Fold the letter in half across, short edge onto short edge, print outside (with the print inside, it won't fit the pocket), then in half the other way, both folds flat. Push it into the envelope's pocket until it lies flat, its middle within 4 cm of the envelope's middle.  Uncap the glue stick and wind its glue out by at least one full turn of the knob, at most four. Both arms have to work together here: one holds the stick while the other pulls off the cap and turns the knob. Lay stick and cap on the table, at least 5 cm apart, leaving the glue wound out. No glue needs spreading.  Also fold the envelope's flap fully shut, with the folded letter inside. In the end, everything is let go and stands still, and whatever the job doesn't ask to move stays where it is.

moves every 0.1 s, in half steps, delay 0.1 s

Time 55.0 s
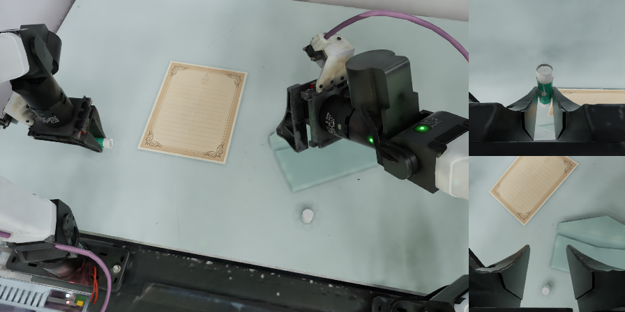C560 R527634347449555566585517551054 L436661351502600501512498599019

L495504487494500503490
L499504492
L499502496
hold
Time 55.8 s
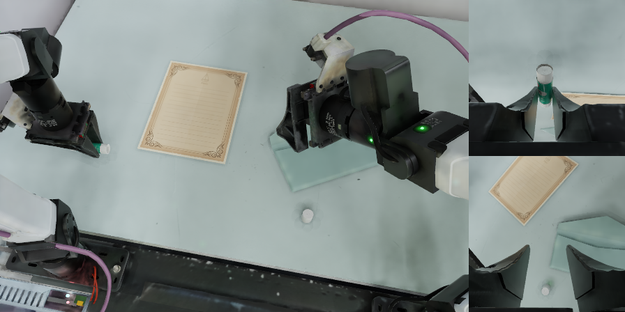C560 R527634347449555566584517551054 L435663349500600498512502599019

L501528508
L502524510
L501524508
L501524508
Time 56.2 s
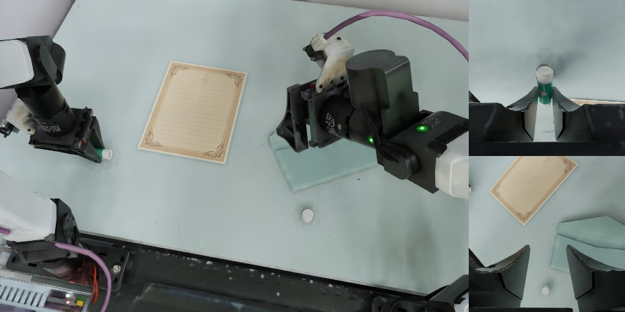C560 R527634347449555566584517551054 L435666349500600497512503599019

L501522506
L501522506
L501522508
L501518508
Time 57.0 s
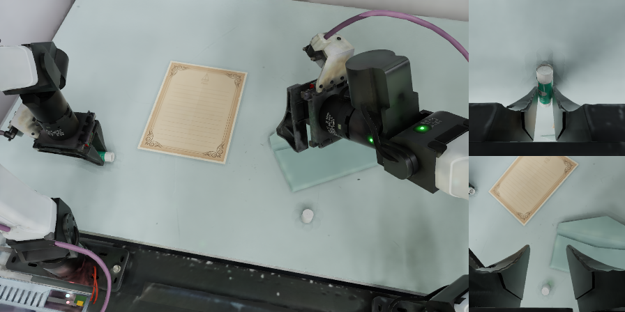C560 R527634347449555566584517551054 L435670349500600498512502599019

L502508502504500499514
L502506502
L502504502
L501500506502500500491
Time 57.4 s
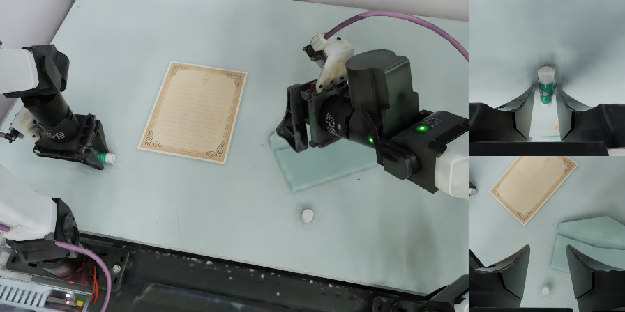C560 R527634347449555566584517551054 L435671349500600498512502599031

L501500504502500500490
L502500502500500498492
L502500500
hold
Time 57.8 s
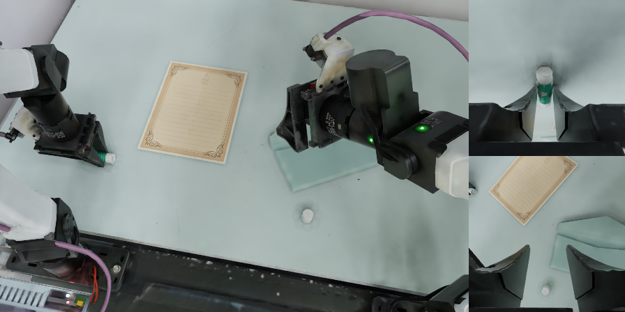C560 R527634347449555566584517551054 L435671349500600499512501599022

hold
L502498500500500498528
L502500500500500500528
L502500502500500500521
hold
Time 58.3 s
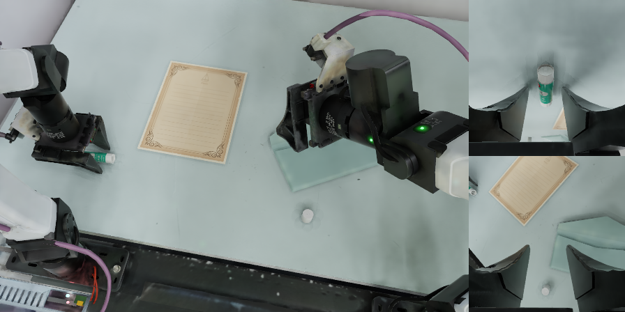C560 R527634347449554567584517551054 L435671349500600498512502599049

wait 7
R486512521496502501492 L498494502
R470526544492502500491 L498488502
R460534558490504500493 L498484502
R457538563486504501490 L499468504
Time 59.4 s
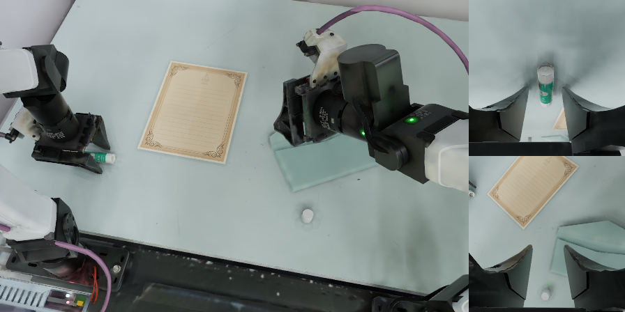C560 R525636351450556566585517550046 L435671349500600498512502599049

R456534561486504503491 L499452504
R456526559489504504494 L498442502
R456530559489504504490 L522440500504502499500
R458536557486504503491 L544442496504504499500
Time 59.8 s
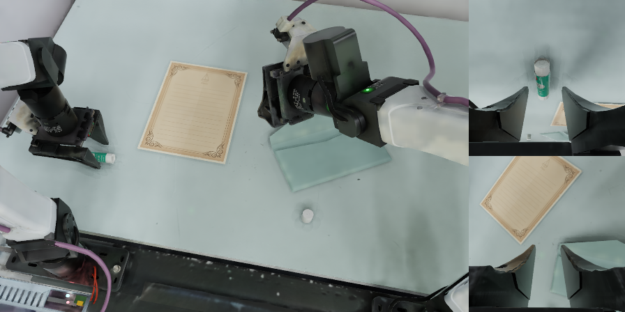C560 R518642361451561563586519548036 L435667350500600498512501599049

R459536554486504503493 L560448493504506499500
R459538552484504503490 L572460495506508497500
R462542548482504501490 L579470497507506497500
R462544548480504500493 L587478500507506497500
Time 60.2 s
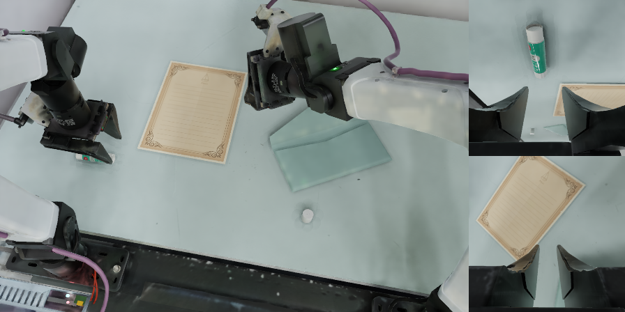C560 R511647373451562562586522546022 L444662350500600500518500598049

R465550543477504498491 L594482503509504496500
R469554538475504499491 L593484509511502496500
R470556534475504497494 L594486515513502495500
R481548518477504496500 L570488517511498496500
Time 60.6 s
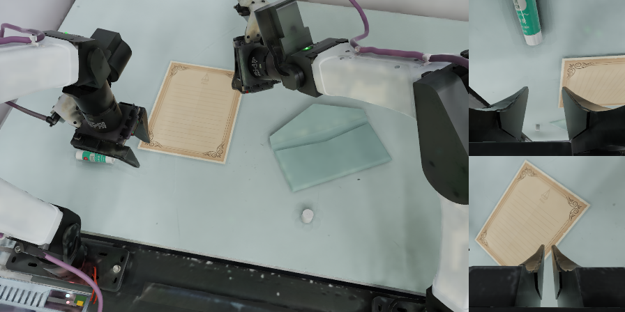C560 R503651384452564560587524544009 L458661348501600501526499596049

R481548518477504496491 L573490521511500496500
R479548518475504497491 L575490521511500496500
R473548529475502499500 L585492521513504495500
R481550516475502497500 L575490519514504497500
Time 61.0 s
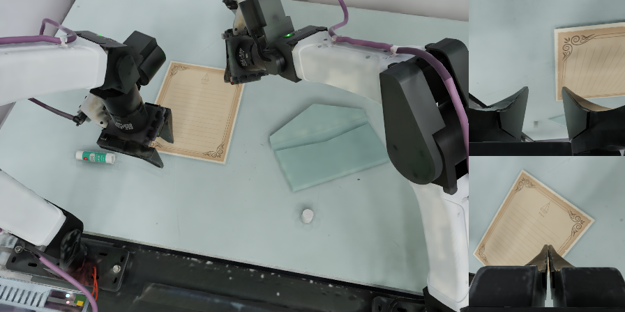C560 R497655393452566558587527541000 L472662348502600503531496595049

R497546493477502494500 L563490521512500498500
R508534476480502493500 L551488523512498498500
R509522474485502497500 L549490521512500498500
R506516479487502498500 L544490518512502498500
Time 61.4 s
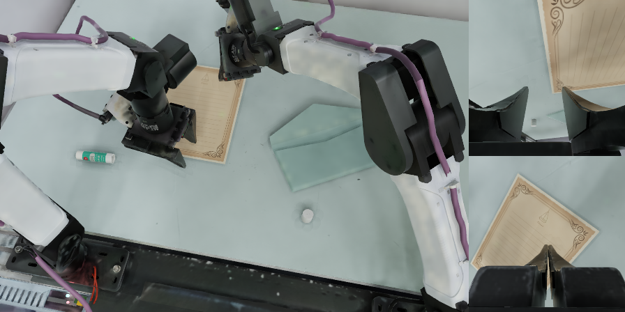C560 R496659395453570555588528540000 L480663348503600505533494594049

R507514480487502498500 L536488518510502498500
R507514480487500498500 L530488519510500498500
R505514481489500498500 L526486518510500498500
R504508487494500499500 L525488516510500498500
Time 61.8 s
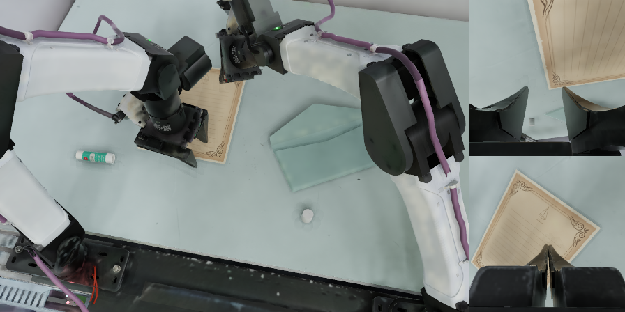C560 R497660394454571553588528538000 L485663349504600507534492594049

R502506491 L525488514510502498500
R501504496 L525488516510502498500
R501502496 L521486514508500499500
R501502496 L515486515508500499500
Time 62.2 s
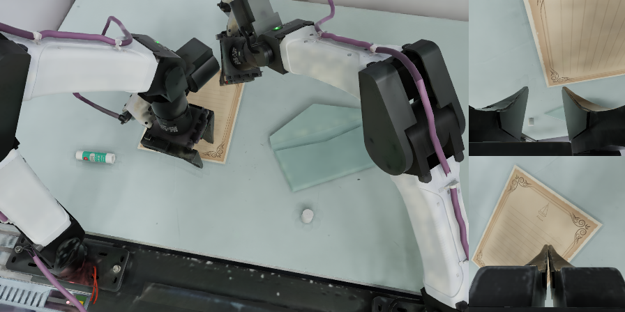C560 R497660393454572552588529538000 L487663349504600508535491593049

R501502496 L511486514508500500500
L507486513508500500500
L507486513508500500500
R498494502 L507486513506500499500
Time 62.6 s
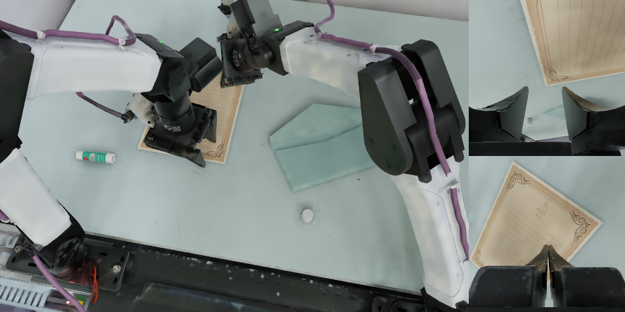C560 R497662392454573551588529537000 L488663349504600509535491593049

R498492502 L504488511
R498492502 L503492506
R498494502 L498496502
R498494502
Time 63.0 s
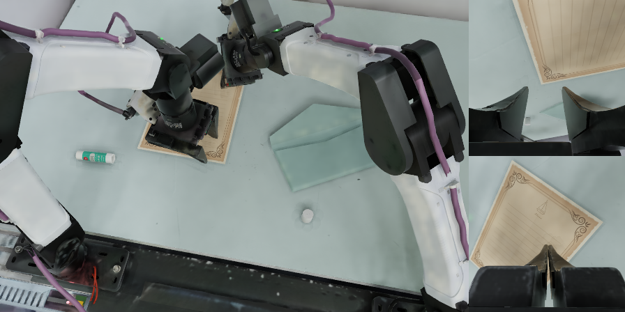C560 R497662392454573551588529537000 L489662351504599511535489593049

R498494502
R498494502
R498494502
R498494502
R500508502 L506510501
R503522504 L513522502502502500500
R505532503 L514532501
R503534507 L514542501
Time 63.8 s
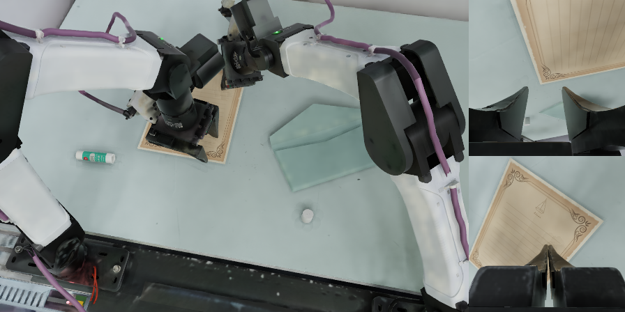C560 R497663391455573550588529537000 L490662351505599512535487593049

R502532510 L508544499
R502534510 L501542496
R503532507 L497534493
R505538505498500498500 L492536489
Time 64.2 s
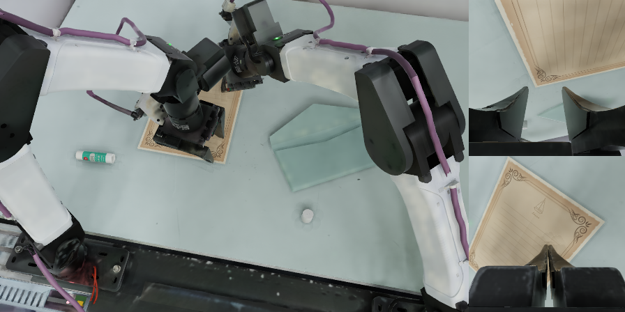C560 R497665392454572552588529538000 L492665352506599513536486592049

R507540503 L492538487495500505500
R507540503495500497500 L489538486495500505500
R508546500493500495500 L489538486495500505500
R509552496493500493500 L489538486495500505500
